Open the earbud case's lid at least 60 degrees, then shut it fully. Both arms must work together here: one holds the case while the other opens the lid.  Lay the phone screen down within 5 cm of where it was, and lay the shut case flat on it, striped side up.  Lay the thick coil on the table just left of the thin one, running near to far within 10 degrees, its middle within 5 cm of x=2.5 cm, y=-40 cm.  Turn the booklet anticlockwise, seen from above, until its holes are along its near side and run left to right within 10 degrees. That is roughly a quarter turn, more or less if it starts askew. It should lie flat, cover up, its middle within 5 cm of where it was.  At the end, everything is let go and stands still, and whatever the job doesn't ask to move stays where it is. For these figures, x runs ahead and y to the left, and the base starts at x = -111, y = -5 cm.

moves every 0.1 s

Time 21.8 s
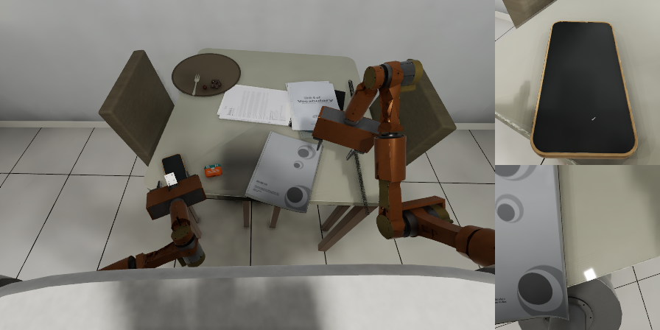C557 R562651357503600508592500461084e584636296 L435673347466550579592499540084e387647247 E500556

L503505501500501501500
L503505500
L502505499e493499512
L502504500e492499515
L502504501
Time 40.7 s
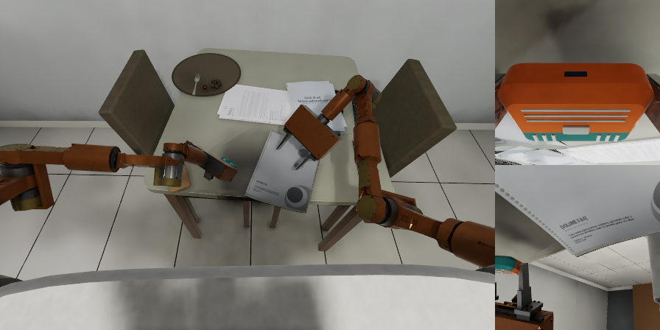C557 R527663360442575468560514422084e570629301 L476673359533587537422503563059e369609321 E500556

R475507502490508513500e504501501 L508498499501517499490
R475507502490508512500e506502500 L507498500501517499490
R476507504490508512500 L507497500502517499490
R475507503489509513500 L507497500502517499490
R475507503489509512500 L508497499501517499490
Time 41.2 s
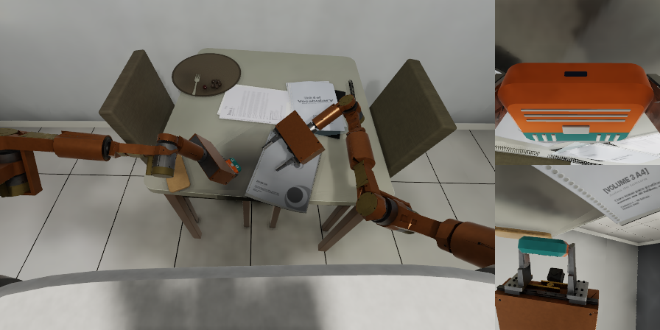C557 R513666362422553467544509411084e570628302 L481672357545585525448502585059e365601326 E500556

R475507502489508512500 L508497500502517499490
R476506502490508512500e506502500 L508497500502517499490
R476506502491507511500e507503499 L508497500502517499490e504464521
R479506499494504507500 L504498500501509499490e505467519
R481504498496503504500 L500498502
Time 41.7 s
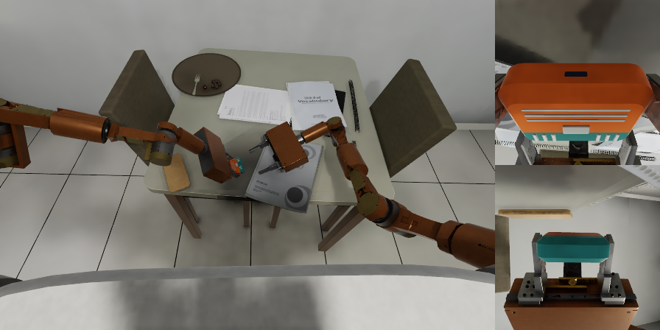C557 R500670361411533470532501405084e570629301 L485671358552584516470501596059e366588334 E500556

R489502498498502502500
R491501498 Le505484508
R489501497e502502499 Le506480510
R489501497e504503499
R495501499
